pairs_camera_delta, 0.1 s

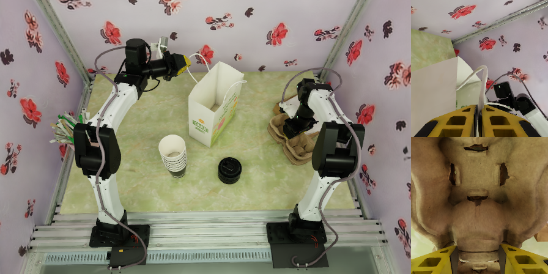R 346 -10 1012, 1 52 85, 89 -39 23, 34. L -60 -255 894, 90 -27 35, 30 -21 -93, 4. Camera 965, 0 -51 -86

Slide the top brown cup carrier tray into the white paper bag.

R: position x=-1 y=-20 z=-39 grip=-1 | L: rotation rx=+0.1 ry=+0.1 rz=+0.0 grip=-4
